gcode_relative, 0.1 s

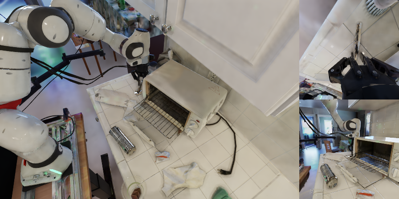R 540 299 14, -9 -12 -99, 81 -59 0, 32. Camera 327 -380 755, 23 57 -79, 93 -37 0

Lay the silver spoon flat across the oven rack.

G91 G1 X1.1 Y-0.2 Z-1.7 A0.0 B0.0 C0.0 S31.3
